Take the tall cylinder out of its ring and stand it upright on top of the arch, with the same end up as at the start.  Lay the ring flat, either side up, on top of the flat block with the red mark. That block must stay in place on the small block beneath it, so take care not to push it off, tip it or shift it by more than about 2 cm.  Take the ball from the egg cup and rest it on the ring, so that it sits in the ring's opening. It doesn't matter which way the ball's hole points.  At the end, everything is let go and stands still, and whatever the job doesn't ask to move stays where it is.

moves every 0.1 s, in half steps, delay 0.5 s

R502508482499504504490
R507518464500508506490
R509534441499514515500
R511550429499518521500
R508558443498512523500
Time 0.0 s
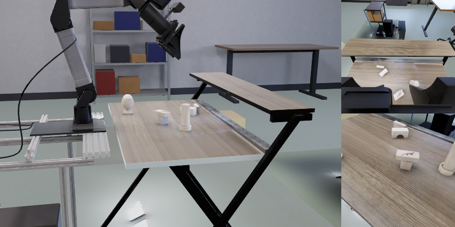C513 R507534610571568517523500403074

R504570448500512530500
R500576449501514532500
R498572454501514532500
R493580455501516532500
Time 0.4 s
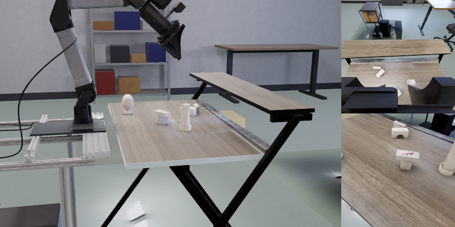C513 R508535603572569512516500401065

R491584456500516534500
R490580458501518532500
R488586464500516530500
R486580474501514526500
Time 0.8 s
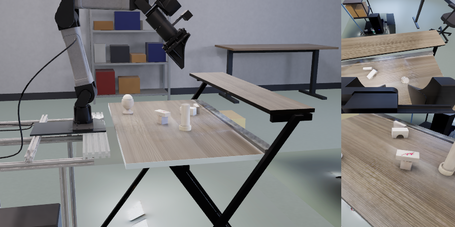C513 R511542594566575504505500400064

R485574477500512523500
R485576477499512521500
R487574478498512518500
R488566481498510516500
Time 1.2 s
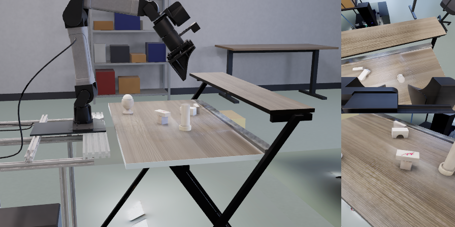C513 R513551587558581500498501400064

R491558484497508514500
R490556486498506512500
R490558488498506512500
R488560487498506512500
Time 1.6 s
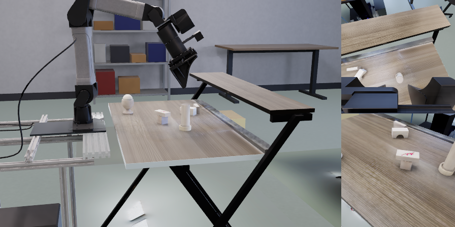C513 R513557585553585498494502400064

R490556488498506512500
R488550487498506512500
R488542487498506512500
R485540488498506512500
